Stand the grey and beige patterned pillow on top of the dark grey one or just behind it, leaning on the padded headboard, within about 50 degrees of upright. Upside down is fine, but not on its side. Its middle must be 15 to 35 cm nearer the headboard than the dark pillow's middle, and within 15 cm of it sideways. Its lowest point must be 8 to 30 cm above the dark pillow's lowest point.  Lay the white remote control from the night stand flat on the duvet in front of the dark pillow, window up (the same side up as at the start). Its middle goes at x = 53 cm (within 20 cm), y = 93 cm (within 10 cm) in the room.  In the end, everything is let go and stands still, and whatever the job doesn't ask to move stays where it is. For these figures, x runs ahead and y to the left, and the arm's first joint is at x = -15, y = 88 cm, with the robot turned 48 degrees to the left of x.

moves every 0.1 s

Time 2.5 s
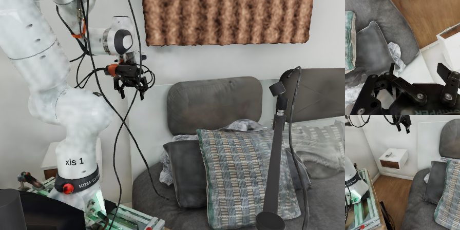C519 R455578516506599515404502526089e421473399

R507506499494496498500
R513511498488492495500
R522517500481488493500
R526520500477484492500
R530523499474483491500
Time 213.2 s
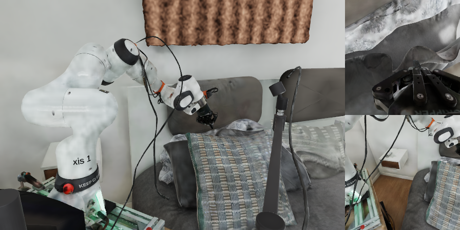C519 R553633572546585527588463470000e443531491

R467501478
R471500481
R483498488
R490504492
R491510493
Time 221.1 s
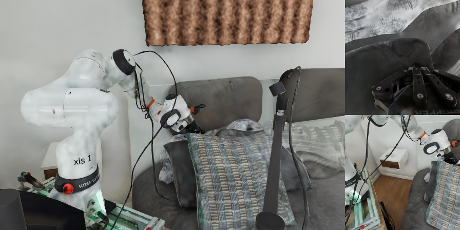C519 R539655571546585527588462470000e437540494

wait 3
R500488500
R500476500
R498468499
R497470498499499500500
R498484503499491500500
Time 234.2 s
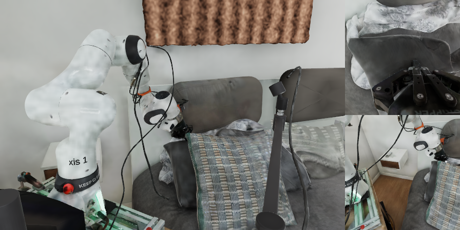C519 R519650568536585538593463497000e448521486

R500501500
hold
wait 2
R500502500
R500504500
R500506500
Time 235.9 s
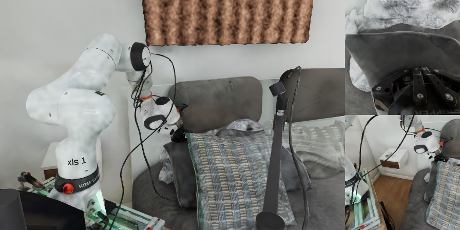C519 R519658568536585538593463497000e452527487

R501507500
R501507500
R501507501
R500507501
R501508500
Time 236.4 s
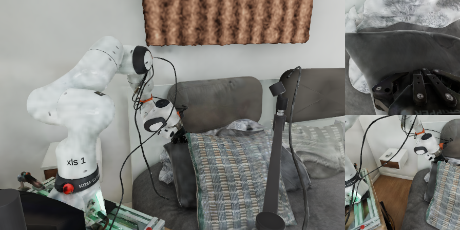C519 R519661569536585539593463497000e453529488

R501508499
R501508499
R500500500
R500500500
hold
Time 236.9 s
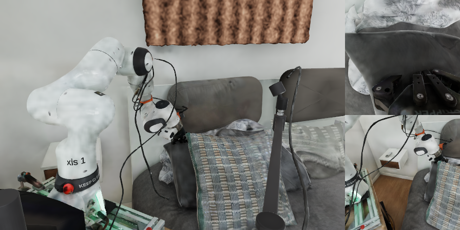C519 R519662569536585539593462497000e453530488

hold
hold
R500491499
R500481499
R499474499
R498475499
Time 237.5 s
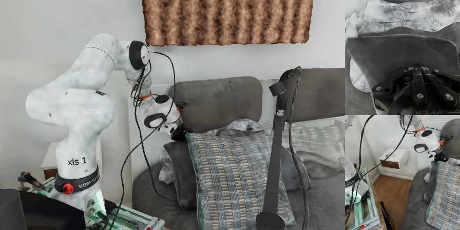C519 R519654569536585539593462497000e450525487

R498482503
R497484508
R497492509
R498500507
R501505505
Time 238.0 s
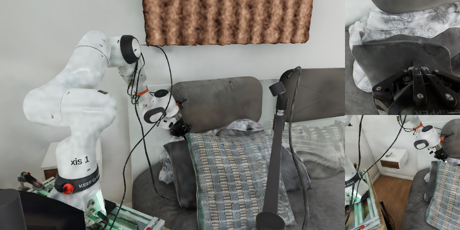C519 R518650572536585539593463497000e443523488

R501504507
R498502508
R499501505
R501501502
hold
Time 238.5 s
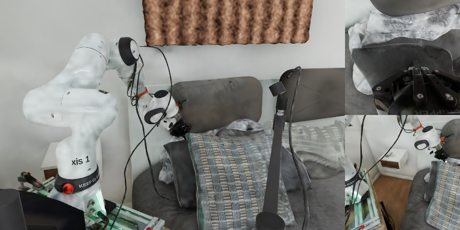C519 R517650574536585539593462497000e441525489

hold
hold
hold
R500503500
R500506500
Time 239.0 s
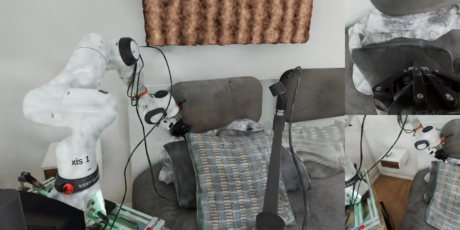C519 R517651574536585538593463497000e441525489

R500507500
R501506501
R500505501
R500505501
R500506500
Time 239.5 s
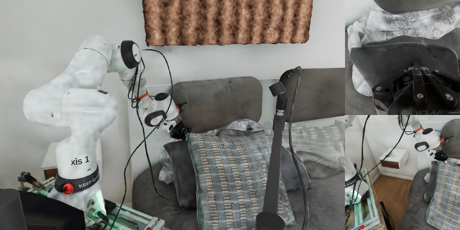C519 R517654574536585538593463497000e443528490

R500506500
R500506500
R500505501
R500505501
R500506501
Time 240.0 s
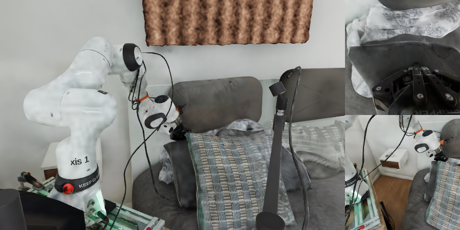C519 R518657574536585538593463497000e444530490

R500506501
R500506501
R500505500
R500506500
R500506500
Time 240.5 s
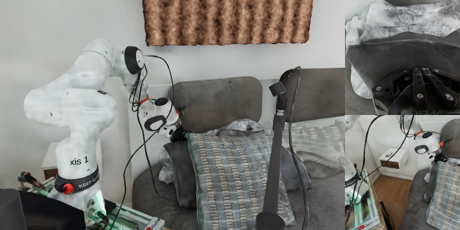C519 R517661574536585538593463497000e445532491

R500506501
R500505501
R500505501
R500506501
R500506500
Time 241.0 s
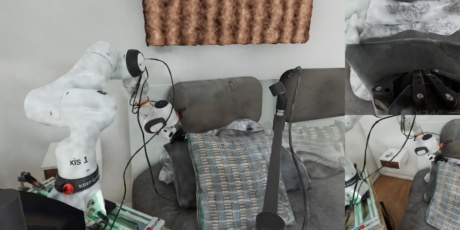C519 R517663574536585538593463497000e446535491

R500506500
R501505501
R501505501
R500506501
R500506500
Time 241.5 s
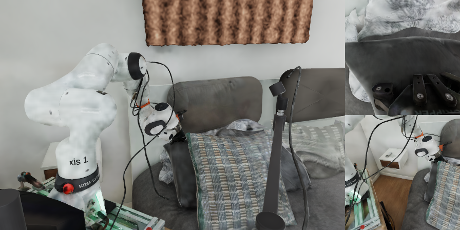C519 R518667574536585538593463497000e447538491

R500506501
R500503501
hold
hold
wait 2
R500487500
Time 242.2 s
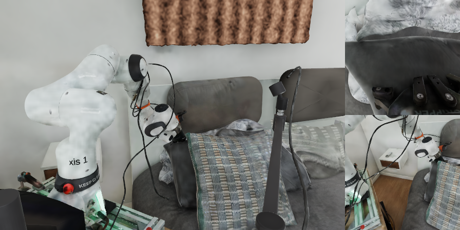C519 R518668574536585539593462497000e447538491

R500475500
R499468499
R497471497
R498474497
R499473498
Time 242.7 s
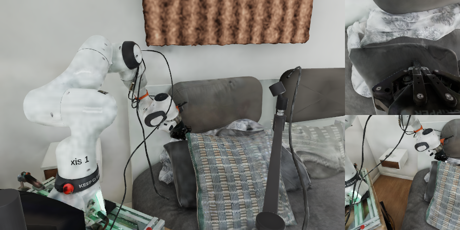C519 R518653575536585539593462497000e443527489

R499472498
R499472497
R511482499
R524492502
R535500503
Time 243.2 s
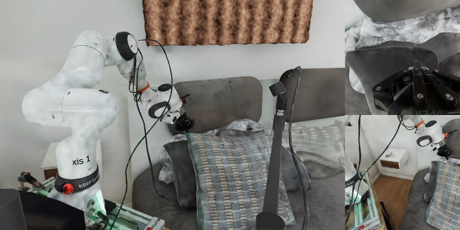C519 R522643575536585539593462497000e440521488

R536501506
R533501507
R533501507
R534501506
R533500506
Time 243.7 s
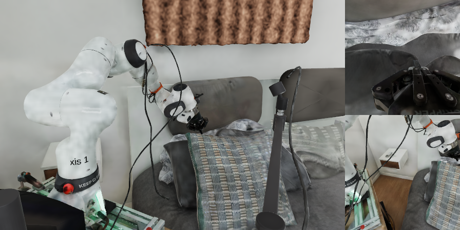C519 R542643578536585539593462497000e450529489

R519501504
R516502504
R517501505
R522501505
R513501502
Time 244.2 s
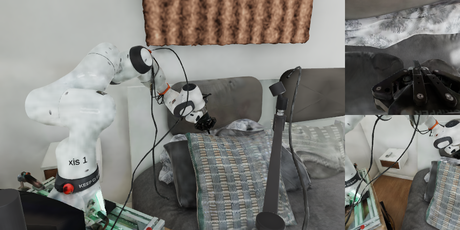C519 R552643580536585539593463497000e455535489

R502506502
R497510502
R500512501
R501506501
R500504502
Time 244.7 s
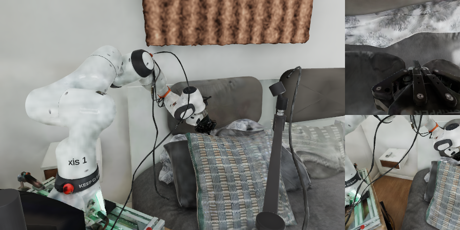C519 R552647580536585538593463497000e456539489

R500505502
R500508501
R500508501
R500506501
R500503502
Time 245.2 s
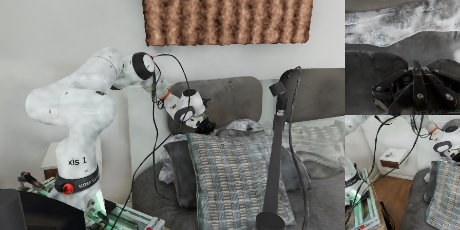C519 R552650580536585538593463497000e456541489

hold
hold
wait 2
R500503501
R500505500
R500507500
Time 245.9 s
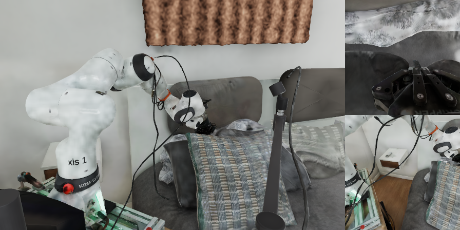C519 R552652580536585538593463497000e457542489

R500506500
R500505501
R500505501
R501506501
R501506500
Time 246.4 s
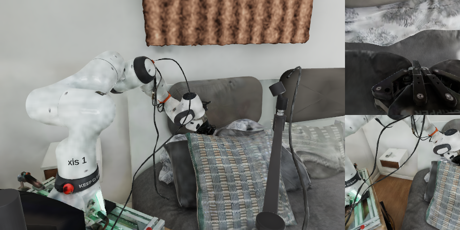C519 R552655580536585538593463497000e457544490

R501506500
R500505501
R500506501
R500506500
R501506500
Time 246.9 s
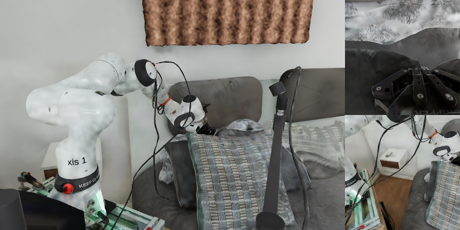C519 R552658580536585538593463497000e458547490

R501505501
R500505501
R500506501
R500500500
R500500500
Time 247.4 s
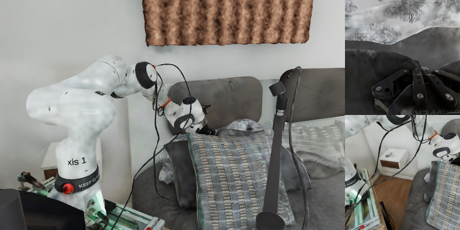C519 R552660580536585539593462497000e458549490

hold
hold
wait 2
R499489500
R500477500
R500469499
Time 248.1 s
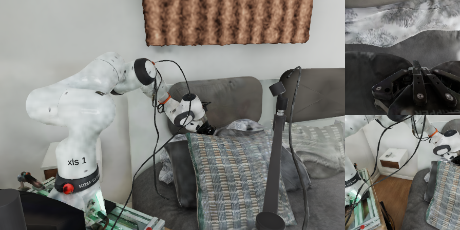C519 R552654581536585539593462496000e457545490

R499472498
R499476497
R499475499
R499473499
R499473498
